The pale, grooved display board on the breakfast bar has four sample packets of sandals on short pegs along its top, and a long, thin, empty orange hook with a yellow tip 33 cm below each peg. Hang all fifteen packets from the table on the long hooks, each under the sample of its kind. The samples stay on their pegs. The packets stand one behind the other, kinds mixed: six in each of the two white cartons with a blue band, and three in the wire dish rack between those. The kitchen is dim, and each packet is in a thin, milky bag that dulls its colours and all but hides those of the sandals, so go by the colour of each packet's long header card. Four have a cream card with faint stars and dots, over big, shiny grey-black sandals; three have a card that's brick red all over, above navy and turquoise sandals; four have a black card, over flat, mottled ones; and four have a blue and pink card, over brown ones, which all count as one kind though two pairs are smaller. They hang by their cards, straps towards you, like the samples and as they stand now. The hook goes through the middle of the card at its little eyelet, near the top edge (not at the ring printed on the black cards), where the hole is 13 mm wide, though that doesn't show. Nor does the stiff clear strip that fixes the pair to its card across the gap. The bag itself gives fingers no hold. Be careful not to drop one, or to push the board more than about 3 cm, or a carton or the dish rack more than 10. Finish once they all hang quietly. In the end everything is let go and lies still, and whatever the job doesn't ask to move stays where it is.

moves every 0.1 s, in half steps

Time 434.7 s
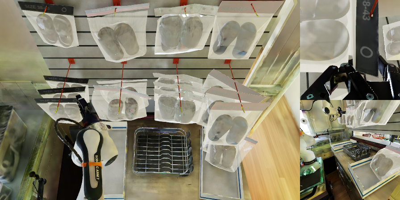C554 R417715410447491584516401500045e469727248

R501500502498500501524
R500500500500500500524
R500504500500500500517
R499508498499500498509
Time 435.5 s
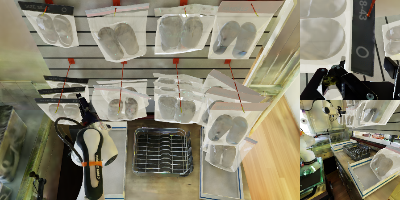C554 R417715410447491584517401500070e470727249

R502506499
R502506499
R500504500
R508504486
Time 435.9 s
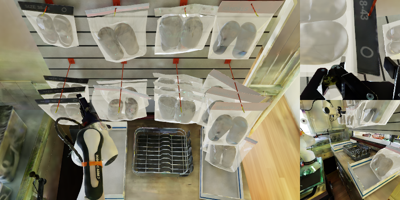C554 R417715411447491584516401500070e470727248

R517504471
R520504445502494499500
R519502422503488501500
R502500402504476500500
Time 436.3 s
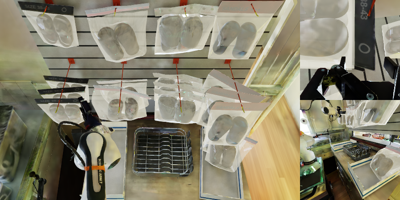C554 R419716405445491583515401500070e472726243

R488500390506468501500
R483500402504470502500
R485512404501468497500
R483520402499464494500
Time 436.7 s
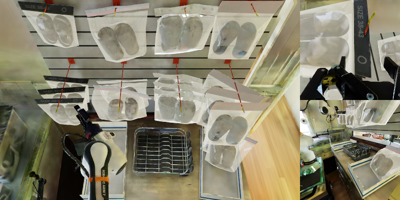C554 R417717393433490574513401498070e474727233

R493542410493464485500
R502560421492466479500
R514578435487472472500
R520588445484476467500
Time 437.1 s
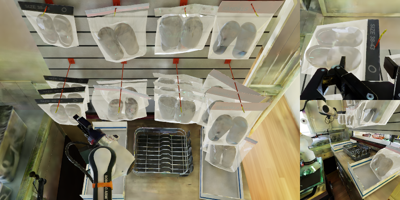C554 R417726385422502563499400501070e477728228

R516566457485482476500
R518566458485484476500
R523570457484484475500
R521564458485486479500
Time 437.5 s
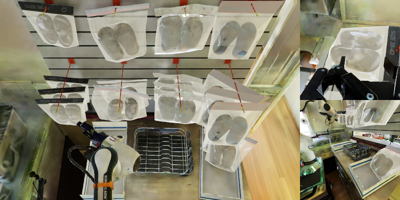C554 R420737382419517557483402506070e478728227

R527568460482488478500
R528568459482490478500
R530568458482490478500
R523546465484492486500
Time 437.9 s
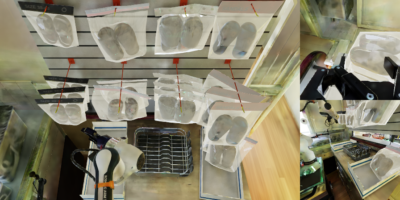C554 R424747379420531551471405510070e478728227

R522538467485494488500
R520534468485496488500
R520534471486496490500
R518530472487496491500
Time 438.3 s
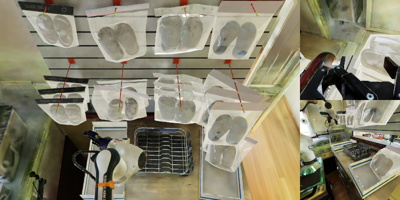C554 R426753378421538548464408513070e478728227

R516524473489496493500
R516520473489498493500
R515518474490498495500
R515516474490498495500
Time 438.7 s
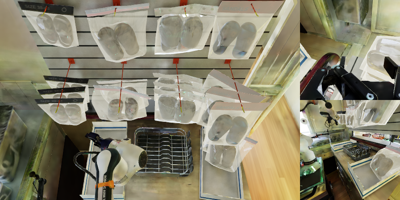C554 R428756377422542546460410514070e478728227

R515516474490498495500
R514512477490500495500
R511508479490500499500
R506504480491500501500
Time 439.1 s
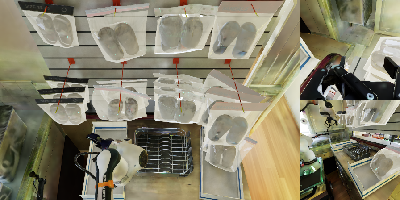C554 R429758376423545545458411515070e478728227

R506502480491500501500
R506500480493500500500
R506500480493500500500
R504498481493500500500
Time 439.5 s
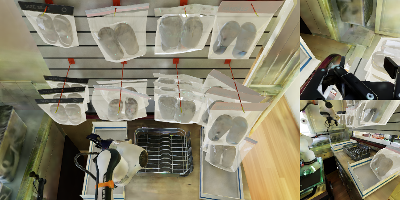C554 R429758375422545544457411516070e477728227

R506498482494500501500
R504500488
R503500493
hold
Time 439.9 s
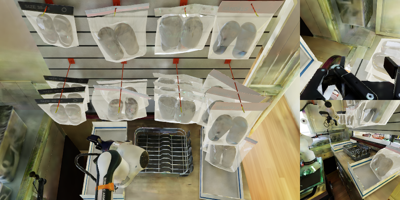C554 R429758373422546543458411518070e477729225

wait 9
R499502503e501498502
R505504504501500497500e502498503
R512510504499502494500e502498503
R520516506497502492500e505496504
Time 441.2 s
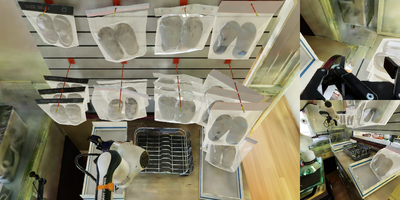C554 R431759373423547543456412519070e477729225

R529520508497504488500e506496506
R539526509496506486500e509494506
R547532511494506483500e510494508
R556536514494508480500e511494510
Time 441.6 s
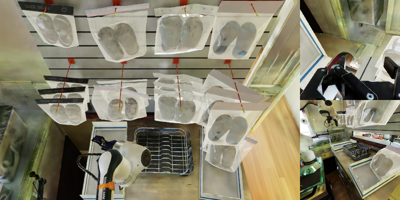C554 R437763374428555543450416522070e477728226

R563542515494508475500e514492510
R572544517495510473500e514492510
R580546518494512471500e516492511
R587548519494512468500e516492511
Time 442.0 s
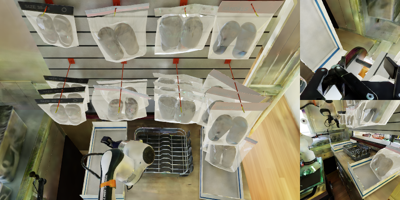C554 R448770375439567542439426527070e479727228

R595550516495512465500e517490513
R602550516494512464500e519490512
R608548515496512463500e520490513
R613546514494512461500e523490514
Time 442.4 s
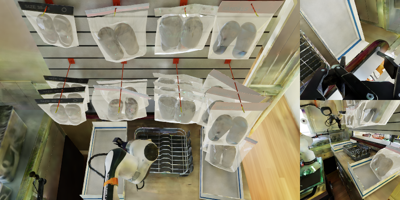C554 R466778376456579541427441535070e481726229

R617544514495510458500e523490514
R622542514496510455500e524490516
R623540512496508455500e527490516
R626536513497508454500e527490516
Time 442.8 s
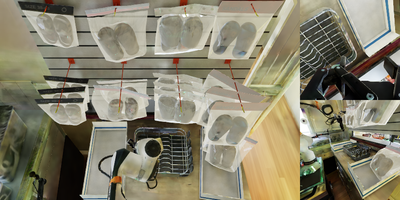C554 R488785376479590539417463542070e483725232

R626532513497506454500e528490515
R626526513498504452500e529490517
R625522511498502452500e529490517
R623516512500500451500e529490517
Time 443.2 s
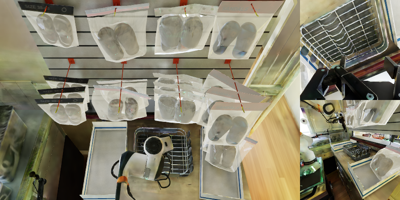C554 R512789376506594534412488547070e486723234

R619512513500498451500e529490517
R617508514500496451500e531490519
R611506515500492451500e529492520
R606502519498490452500e530492521
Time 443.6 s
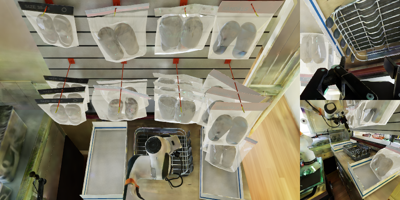C554 R534789375532590531413515548070e490722237

R600500520498488452500e530492521
R595498523498486452500e530492521
R587496526496482453500e528494522
R578496527497480454500e527494521
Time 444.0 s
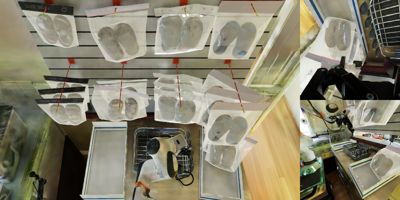C554 R554788374555579528420540544070e493721240

R569496528496478455500e527494521
R561498530494476457500e526494519
R552500531493474459500e526496519
R545504533493472462500e524496520
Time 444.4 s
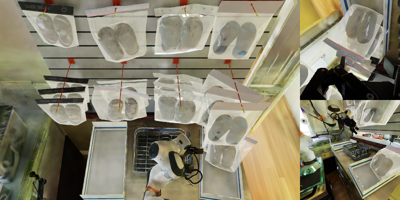C554 R570785375572564529430562536070e496720243

R538506535493470462500e524496520
R531510535492468465500e523496518
R524514535489468467500e523498518
R516518533488468470500e523498518
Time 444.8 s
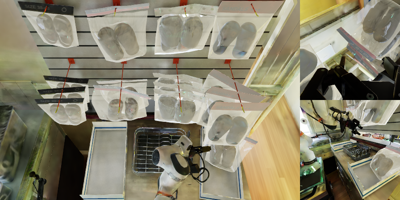C554 R580784376581548534443578525070e499720246

R510520534487466472500e522498517
R502524534487466475500e521498518
R499528532485466476500e520498516
R495532529485466479500e520498516
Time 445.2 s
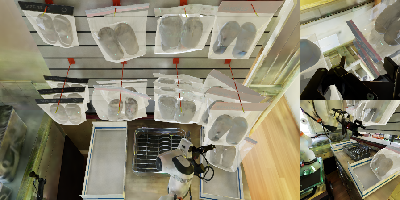C554 R587785378584537540455588513070e502720248

R490536530484468482500e518500517
R486538527485468483500e517500515
R484540527483470485500e517500515
R480542524484470486500e516500514
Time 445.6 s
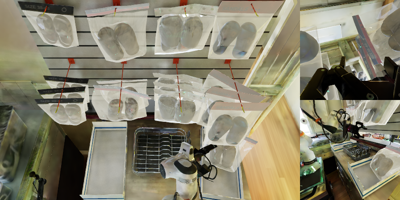C554 R591787379583529547466594502070e504720250

R479542523484472489500e515500512
R475542520485472491500e512500511
R474542519484474493500e511500510
R473542517485476495500e511500510
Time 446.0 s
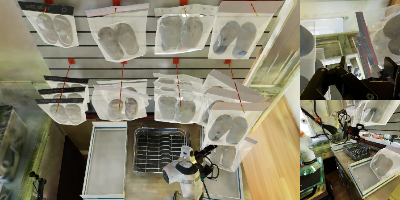C554 R593790379581525552475596492070e505720251

R472540515487478499500e510500508
R470538516490480499500e509500506
R467536516491482501500e506500506
R466534514492484503500e506500506
